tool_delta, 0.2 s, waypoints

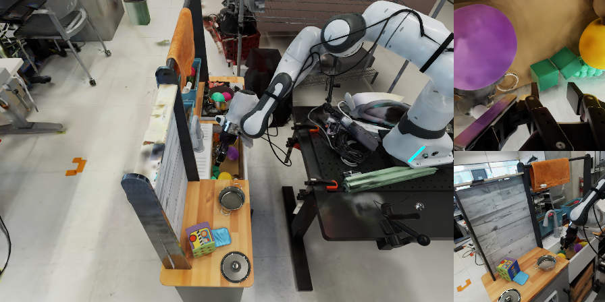R -26 938 725, -32 89 -32, -8 -36 -93, 40. Camera 895, 1 77 64, 100 -1 0

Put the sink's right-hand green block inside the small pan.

R501499500499500502501
